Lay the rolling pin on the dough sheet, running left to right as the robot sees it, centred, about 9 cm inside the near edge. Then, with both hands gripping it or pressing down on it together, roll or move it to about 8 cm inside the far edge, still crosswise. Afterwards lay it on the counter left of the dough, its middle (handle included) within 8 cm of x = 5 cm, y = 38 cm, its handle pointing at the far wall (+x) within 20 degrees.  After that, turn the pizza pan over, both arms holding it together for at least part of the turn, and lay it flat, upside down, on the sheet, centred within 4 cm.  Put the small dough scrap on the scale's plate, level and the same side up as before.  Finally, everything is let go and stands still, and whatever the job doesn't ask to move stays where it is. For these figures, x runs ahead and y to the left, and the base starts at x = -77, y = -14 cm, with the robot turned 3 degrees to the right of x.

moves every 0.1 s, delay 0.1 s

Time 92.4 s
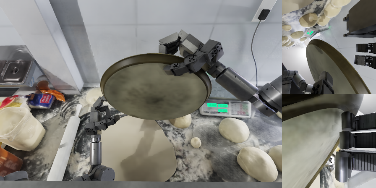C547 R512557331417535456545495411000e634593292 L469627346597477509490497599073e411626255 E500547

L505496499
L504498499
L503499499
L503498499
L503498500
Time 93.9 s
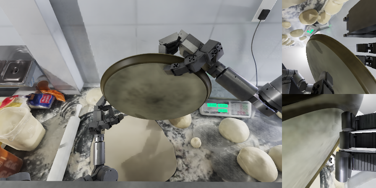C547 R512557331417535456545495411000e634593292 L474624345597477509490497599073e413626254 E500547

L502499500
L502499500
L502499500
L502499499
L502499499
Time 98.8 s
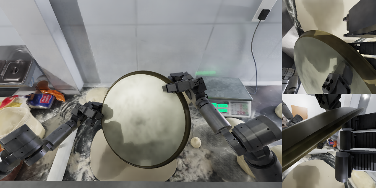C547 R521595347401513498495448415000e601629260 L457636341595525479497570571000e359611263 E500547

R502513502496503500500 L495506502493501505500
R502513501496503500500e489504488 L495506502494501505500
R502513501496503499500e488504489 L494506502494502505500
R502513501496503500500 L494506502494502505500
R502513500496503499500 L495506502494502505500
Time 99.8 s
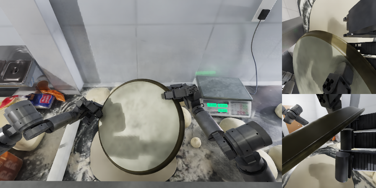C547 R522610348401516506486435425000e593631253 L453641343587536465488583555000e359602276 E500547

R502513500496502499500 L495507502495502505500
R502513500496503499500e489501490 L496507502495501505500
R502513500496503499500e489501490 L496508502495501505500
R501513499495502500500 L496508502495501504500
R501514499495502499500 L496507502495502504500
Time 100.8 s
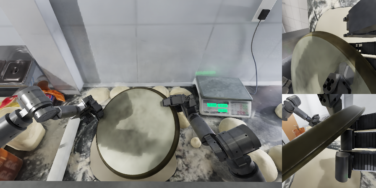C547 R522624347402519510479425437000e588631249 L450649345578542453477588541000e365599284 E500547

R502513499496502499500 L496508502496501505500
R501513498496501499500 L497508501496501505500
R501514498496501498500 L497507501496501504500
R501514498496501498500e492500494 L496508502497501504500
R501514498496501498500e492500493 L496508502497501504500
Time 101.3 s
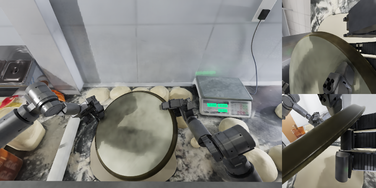C547 R522630346403521511477421443000e586631247 L449653345574544448471589535000e369598287 E500547

R501515497496502498500 L496508501497501504500
R501514497496501498500 L497507501497501504500
R501513498496501498500 L497508501497501504500
R501514498496501498500 L497508502497501503500
R501514497496500498500 L497507502497501503500
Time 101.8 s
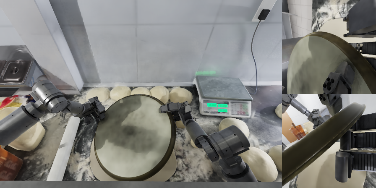C547 R522636345403523511474417450002e583631246 L448657346569545444466589531000e373598290 E500547

R501514497496500498500 L497507501498501504500
R500515497496500498500 L497508501498501504500
R500515496496500498500 L497508501498501503500
R501515496496500497500 L497508501498500503500
R500514497496500497500 L497507501498500503500
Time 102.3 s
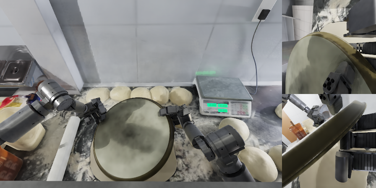C547 R522643344404525510473414456004e582631246 L447661346565547441462588528000e377598291 E500547

R500514496496500498500 L497507501498501503500
R500515496496500498500 L498508502498501503500
R500515496496500497500 L498508502498500503500
R500513496497499497500 L498507501
R500514496497499497500 L498507501499500502500
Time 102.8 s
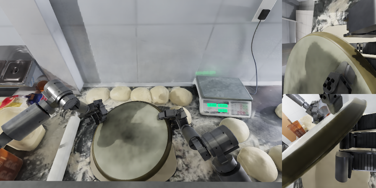C547 R521650342405528509470412462006e580630246 L446666347562549438457587526000e380598292 E500547

R500515496496499497500 L498507501
R499515496496499497500 L499507501499500502500
R499514495496499497500 L499507501499500503500
R499513495496499497499 L499506501
R499514496497498497499 L498507501500500501500
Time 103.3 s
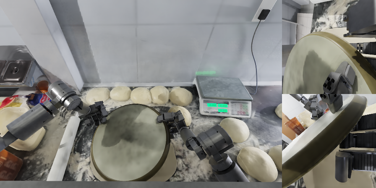C547 R521657341406533507467411468009e580630246 L444670347558550436453585524000e383599293 E500547

R499514496497498497498 L499508501500500501500
R499514495497498497498 L499507501500499502500
R499515495497497497497 L499507500
R499515495497497496497 L499507500
R499515495497497496496 L499507500501499501500
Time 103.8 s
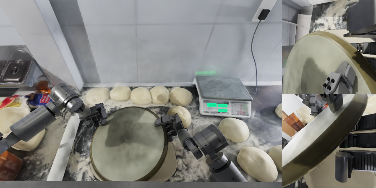C547 R520664339407536503464411472012e579630247 L442674346557552436451584523000e384600292 E500547

R499514496497497496495 L499507501
R499513497497497496494 L499507501
R499514496498497495494 L499507500501499501500
R499514496498496495493 L500507500
R499514497498496495492 L500506501
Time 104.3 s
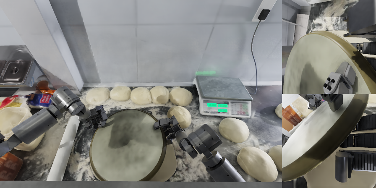C547 R520671338409542498459412474016e579629249 L441678346557554438448582524000e385601291 E500547

R499509497499497496491 L500504501
R500508498499497496490 L501503500501499500500
R499510498499497496490 L501504501
R499510497500497496490 L500504501
R499509497500496496490 L501504500501499501500
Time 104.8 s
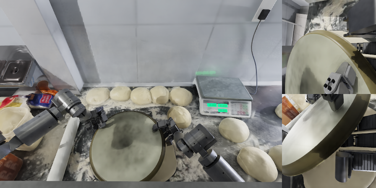C547 R520676337413549494455415473019e579629251 L440681346556555438447581524000e385602291 E500547

R500508498499496496490 L502504500
R500507498499497496490 L501503500
R499507498499498497490 L501503501
R500505498499498498490 L501502501
R500504499500498498490 L501501501
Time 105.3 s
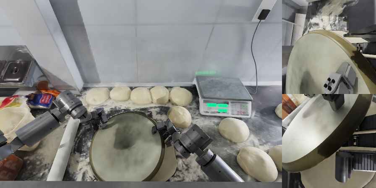C547 R519679337415552490452417473020e578628252 L440682346556556439446581524000e386603290 E500547

R500505499500498497490 L501501501
R500505498499497497490 L501502501
R500505498499497498490 L501502501
R500505498 L501501501501499500500
R500504498500498498490 L501501501
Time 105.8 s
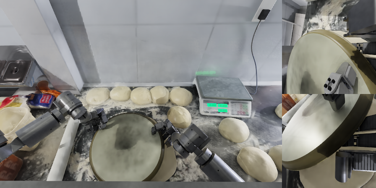C547 R519681337417554488451418472020e578628253 L440683346556556439446580525000e386603290 E500547

R500504498500498497490 L501501501
R500504499 L502501501
R500504499 L502501501
R500503498499498498490 L501501501
R500503498 L501501501
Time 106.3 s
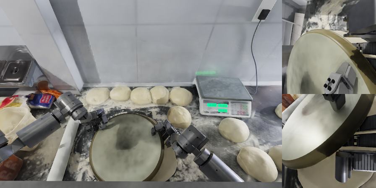C547 R519682337418556487449419472020e578628254 L440684346556557440445580524000e386604290 E500547

R500504499
R500504499500498498490 L501501501
R500503498500498498490
R500503498 L502501500501500500500
R500504498499498498490
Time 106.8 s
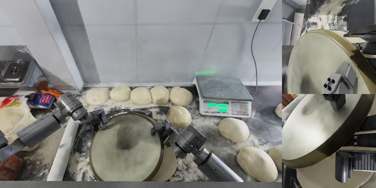C547 R519683337419557487448419471021e578628254 L440685346556557440445580525000e386604290 E500547

R501504498499498497490 L501501501
R500502499
R500502498
R500502498
R501501498 L502499500
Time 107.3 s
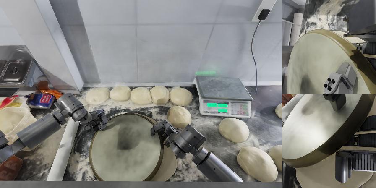C547 R519684337420558486447420471021e577627255 L439685346556557440445580525000e386604289 E500547

R501501498 L502499500
R500502499 L502499501
R500502498
R501502498
R501501498
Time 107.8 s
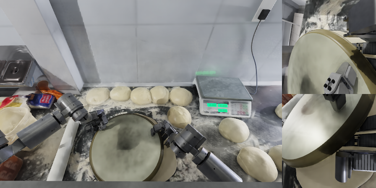C547 R519684337420558486447420471021e577627255 L439685346555557440445580525000e386604289 E500547

R500501498
R500502499
R500502499
R501501498
R501501498
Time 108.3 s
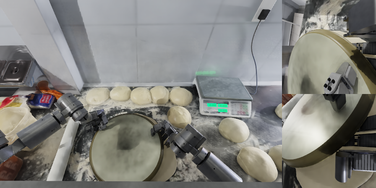C547 R519684337420558486447420471021e577627255 L440685346555557440445580525000e386604289 E500547

R500502498
R500502498
R500501499
hold
R503502498500498496490 L505499501501499501500
R507503498501498493490 L508499501502499503500
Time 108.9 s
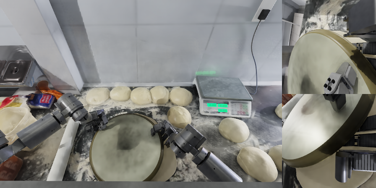C547 R520684337422560486445422470022e577627255 L440685346555559441443578526000e388604290 E500547

R508503499501499493490 L509498501502500504500
R508503499501499492490 L509498501502500504500
R504502499500499495490 L506499501502500503514
R501501499500499498482 L502499501502500502512
R500501499500499499482 L500499502502500503532
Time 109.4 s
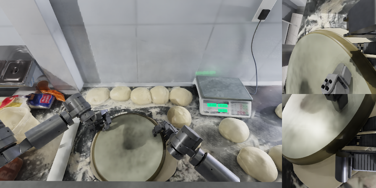C547 R522685336427566486439426470025e576627255 L443684346551564442439574528013e393604290 E500547

R500501499499499500482 L499500502503500504524
R501501499 L498500502503500503533
R501501499500499499484 L497499502502500503526
R501501499500500499485 L495499503501499503528
R501501500500500500485 L494500504501499502519
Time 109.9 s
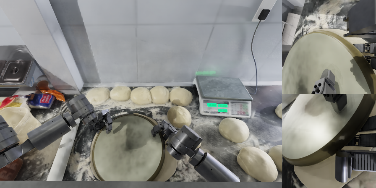C547 R521684336426566485440426469021e576627255 L443684348547569445435570532071e394604291 E500547

L491500505501500501508
L489500506
L489499506
L489499506
L493496504498500497486
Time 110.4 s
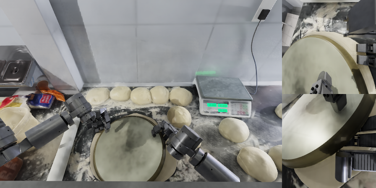C547 R521684336426566485440426468020e576627255 L438683350547570446434569532079e391603291 E500547

L499492501497500494486
L503491499497499493489
L505491498497499493485
L507494497498500495500
L509497495498500496496
